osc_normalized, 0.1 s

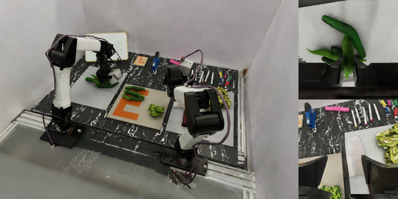R 360 -195 142, 93 -5 -37, -11 -98 -14, 88. L 365 267 35, -3 -8 -100, -100 9 2, 15. Camera -427 -285 829, 66 21 -72, 30 -95 -1

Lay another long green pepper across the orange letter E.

[0.000, 0.000, 0.000, 0.000, 0.000, 0.000, -1.00, -0.020, -0.075, 0.078, -0.020, -0.015, 0.027, 1.00]
